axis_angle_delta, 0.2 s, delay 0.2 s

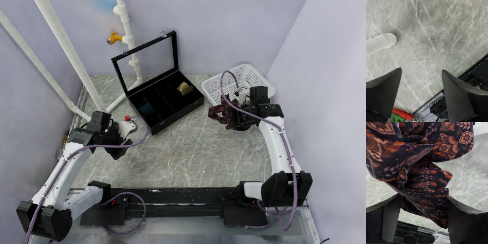R 291 -284 195, 49 18 -85, 30 -95 -2, 67. L 196 240 151, 34 -32 -88, -76 -64 -6, 67. Camera -156 -20 969, 50 -2 -86, -1 -100 2

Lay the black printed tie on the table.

right position: -5.8 2.2 -2.1; rotation: -0.28 0.35 -0.89 6.0; gripper: 2.8
left position: -4.9 5.0 -0.6; rotation: 0.36 0.46 -0.81 17.5; gripper: 6.7
